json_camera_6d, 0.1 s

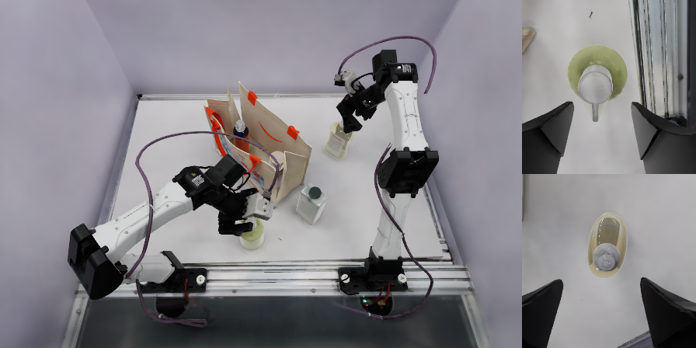R 297 -176 968, -41 20 89, 57 -71 42, 84. L -53 136 842, 55 51 66, -14 84 -53, 64. Camera 961, 0 -50 -87
{"right": {"position": [0.297, -0.176, 0.968], "rotation": [-0.713, -0.679, -0.177, 0.570, -0.707, 0.418], "gripper": 0.084}, "left": {"position": [-0.053, 0.136, 0.842], "rotation": [0.823, -0.198, -0.533, -0.141, 0.837, -0.529], "gripper": 0.064}}

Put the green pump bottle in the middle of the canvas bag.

{"right": {"position": [0.297, -0.176, 0.968], "rotation": [-0.713, -0.679, -0.177, 0.570, -0.707, 0.418], "gripper": 0.084}, "left": {"position": [-0.037, 0.132, 0.832], "rotation": [0.702, -0.215, -0.679, -0.223, 0.839, -0.496], "gripper": 0.064}}
